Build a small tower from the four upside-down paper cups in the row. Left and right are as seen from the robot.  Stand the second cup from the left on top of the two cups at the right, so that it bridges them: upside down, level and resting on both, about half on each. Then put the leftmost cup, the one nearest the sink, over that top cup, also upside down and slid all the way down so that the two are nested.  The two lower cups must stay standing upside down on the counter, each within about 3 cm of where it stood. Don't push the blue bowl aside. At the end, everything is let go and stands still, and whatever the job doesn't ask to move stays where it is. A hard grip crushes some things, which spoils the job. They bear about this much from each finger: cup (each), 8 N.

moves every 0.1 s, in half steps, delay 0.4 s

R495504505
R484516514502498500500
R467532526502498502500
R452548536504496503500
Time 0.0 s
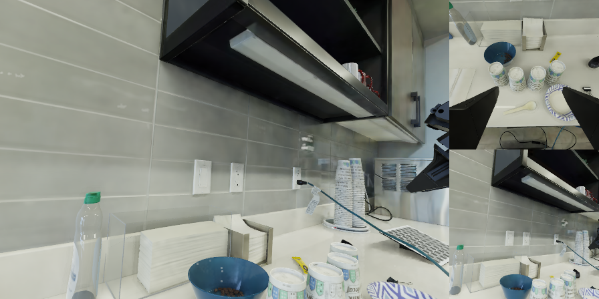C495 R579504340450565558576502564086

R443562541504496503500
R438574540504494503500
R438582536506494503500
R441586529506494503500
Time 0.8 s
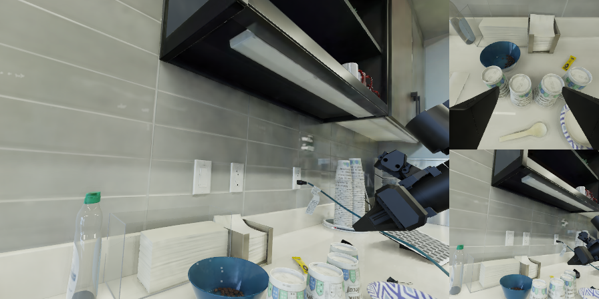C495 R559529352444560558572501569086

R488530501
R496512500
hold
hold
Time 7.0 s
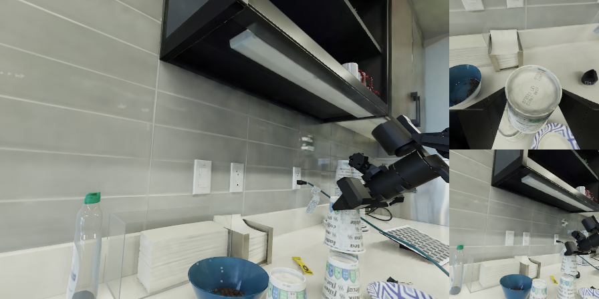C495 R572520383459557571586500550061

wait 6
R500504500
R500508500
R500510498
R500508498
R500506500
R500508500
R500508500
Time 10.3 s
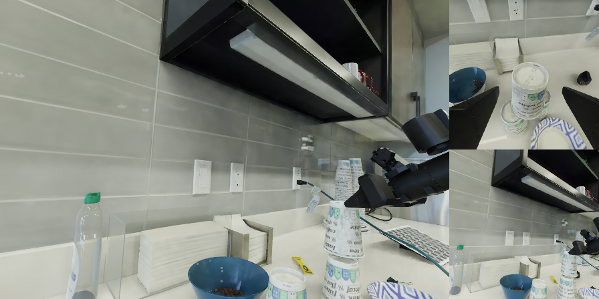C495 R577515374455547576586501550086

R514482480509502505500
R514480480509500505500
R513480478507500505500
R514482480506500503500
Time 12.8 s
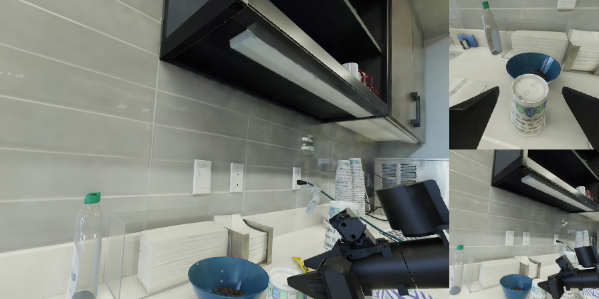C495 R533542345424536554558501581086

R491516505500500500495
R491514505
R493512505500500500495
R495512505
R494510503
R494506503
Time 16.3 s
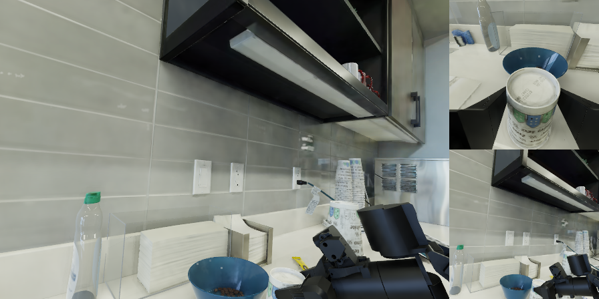C495 R528549349424535554558501581061

R504482498
R503476496
R503466496
R506468497
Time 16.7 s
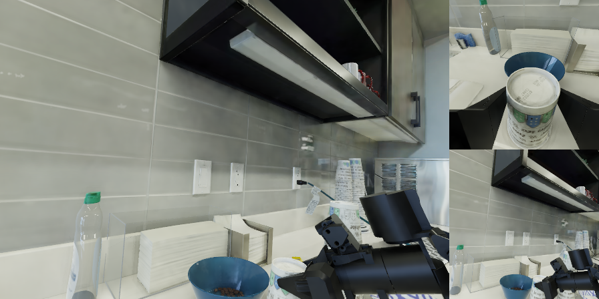C495 R529545348424535554558501581061

R504480498
R502494498
hold
hold
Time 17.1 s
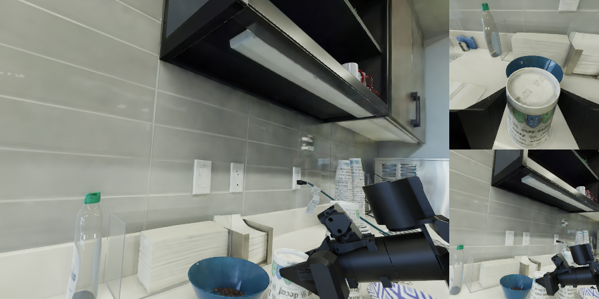C495 R530539347424535554558501581061

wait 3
R502492504500502500500
R508472517500504502500
R518446534500508502500
R532422546500512500500
R547404553500516500500
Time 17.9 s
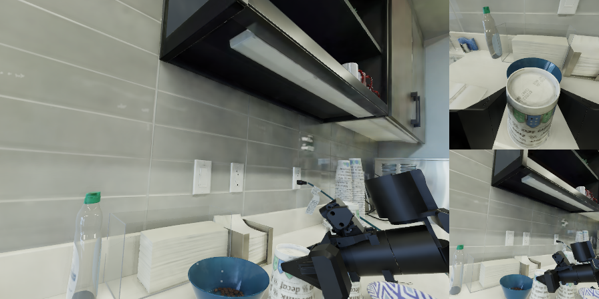C495 R530538347424535554558501581061

R559388551500516500500
R572386546500516500500
R581386534500518500500
R583396522500518498500
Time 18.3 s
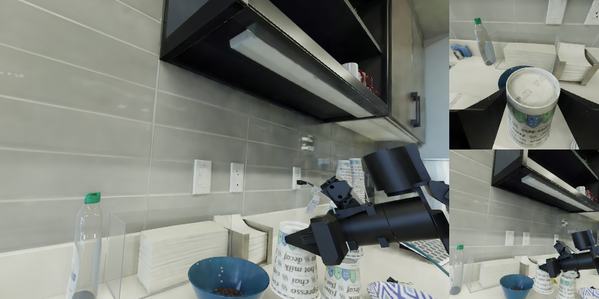C495 R537522357429535561565501576061

R582406512500516500500
R573422503500512500500
R558442499500510500500
R536466498500506500500
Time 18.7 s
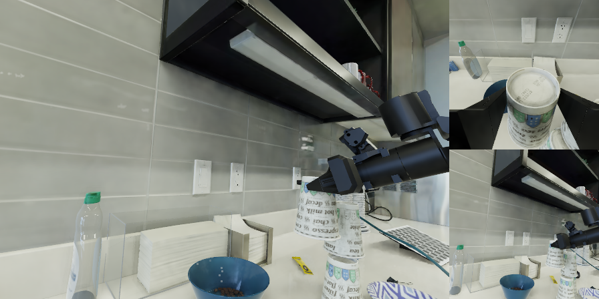C495 R551501364436535569573501568061

R514488498
hold
hold
hold
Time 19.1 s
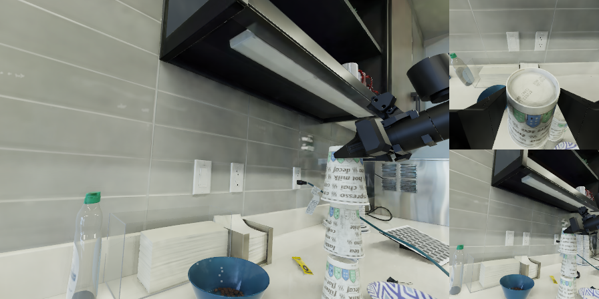C495 R563489364441535573578501562061

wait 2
R513500541500508500500
R546504613500524500500
R563510635500530500500
R538512578498516500500
R506502517
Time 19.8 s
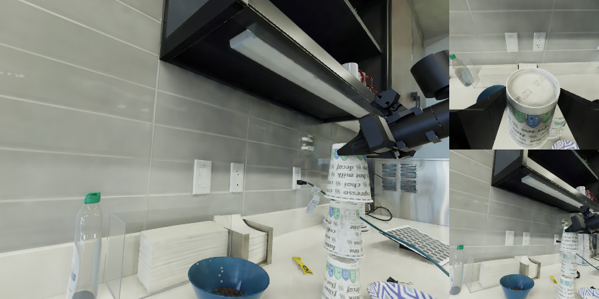C495 R563488366442534574579501561061

hold
hold
R500504502
R500504502
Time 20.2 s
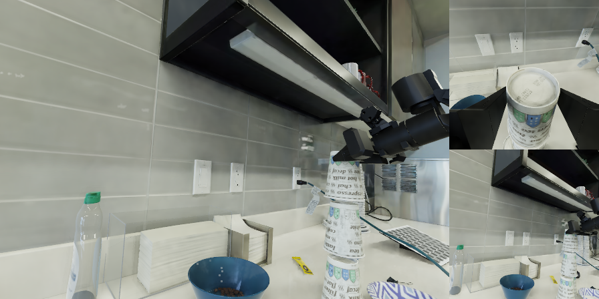C495 R571490384452535580586501551061

R502504502
hold
hold
hold
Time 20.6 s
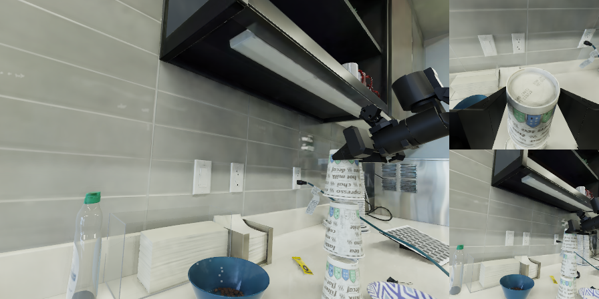C495 R571490383452535580586501551061

hold
R500510500
R500522500502502498500
R500530500
R500532500
R500528498
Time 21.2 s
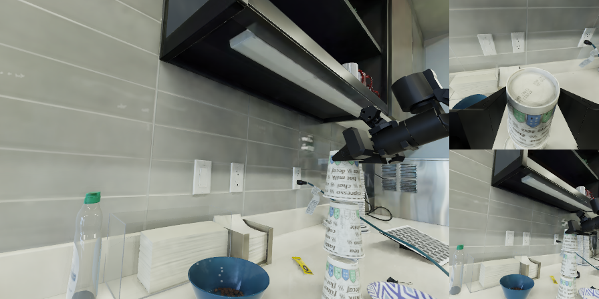C495 R571492384452535580586501551061

R500528500
R500520500
R500520500
R502522498
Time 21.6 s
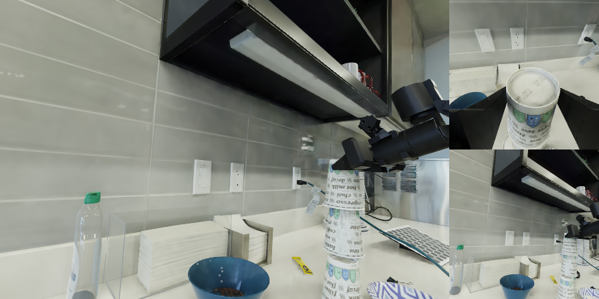C495 R571498383453535581586500550061

R500530500
R500528500
R500526498
R502524498
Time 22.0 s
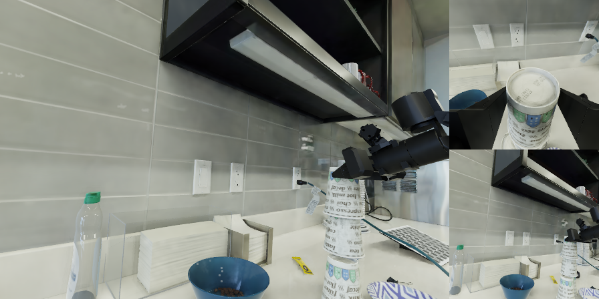C495 R571502383453535581586500550061

R502522500
R500518500
R500518500
R500516500
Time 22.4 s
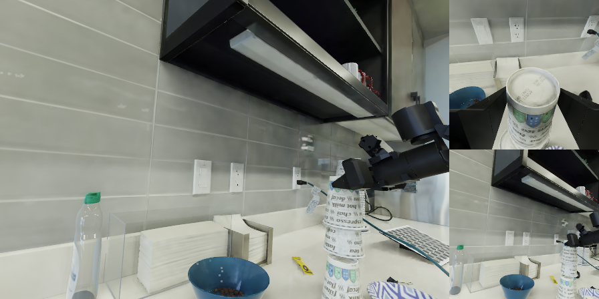C495 R571507383453535581586500550061

R500514500
R500514500
R500512500
R500512500
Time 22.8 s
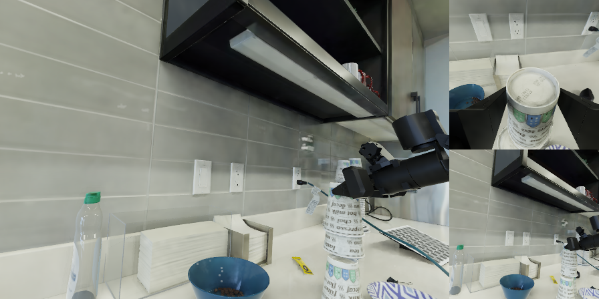C495 R571511383453535581586500550061

R500508498
R502508498
R502508500
R500508500
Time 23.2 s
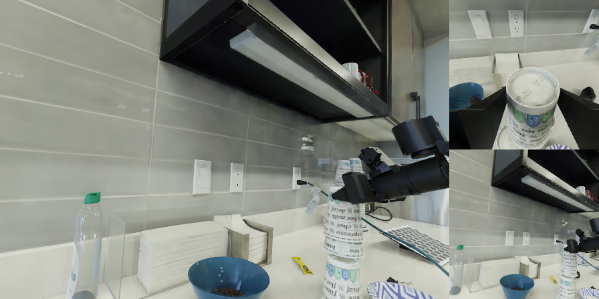C495 R571514383453535581586500550061

R500510500
R500508500
R500508500
R500506500
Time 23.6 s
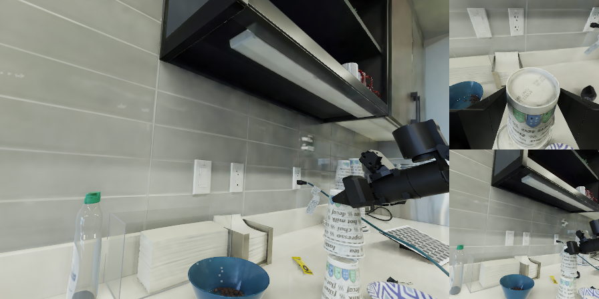C495 R571515383453535581586500550061

R500508498
R500508498
R502508500
hold
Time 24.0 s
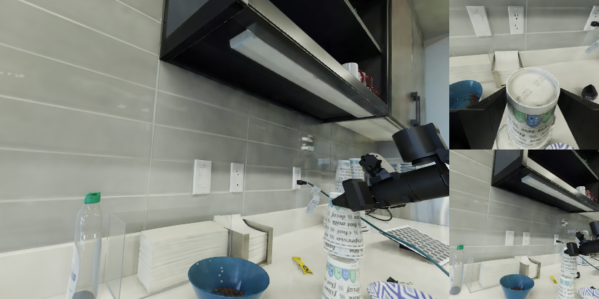C495 R571517383453535581586500550061

hold
hold
hold
hold
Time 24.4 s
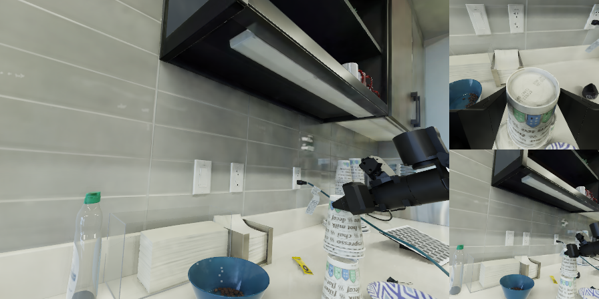C495 R571518383453535581586500550061

R500500500500500500525
R502498498500500500525
R503496496500500500515
R505494493
R508490487
